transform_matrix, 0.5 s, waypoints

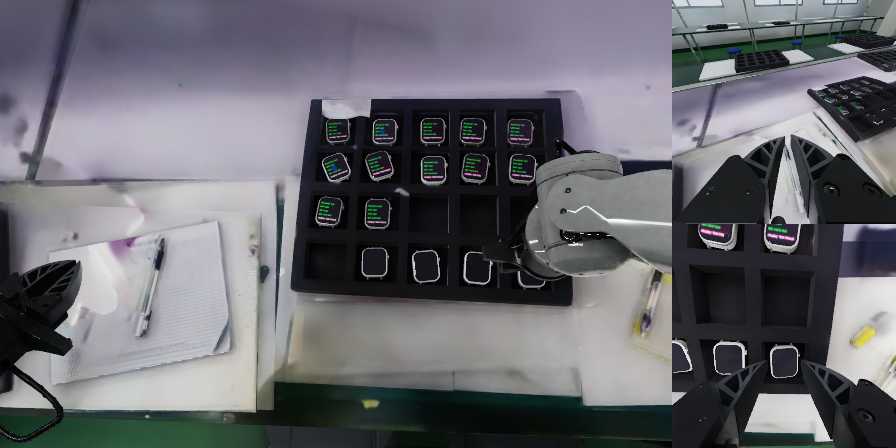R 286 -156 39, 0 0 -100, 3 -100 0, 42. L 255 416 195, 76 -30 -58, -37 -93 0, 17. Camera 137 -2 846, 26 14 -96, 3 -99 -14
right matrix: 1.000 0.029 -0.001 0.286 0.029 -1.000 -0.003 -0.156 -0.001 0.003 -1.000 0.039; gripper: 0.042
left matrix: 0.536 -0.368 0.759 0.255 -0.215 -0.930 -0.299 0.416 0.816 -0.003 -0.578 0.195; gripper: 0.017

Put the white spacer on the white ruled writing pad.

right matrix: 1.000 0.029 -0.001 0.286 0.029 -1.000 -0.003 -0.156 -0.001 0.003 -1.000 0.024
left matrix: 0.537 -0.369 0.758 0.254 -0.217 -0.929 -0.299 0.416 0.815 -0.004 -0.579 0.194
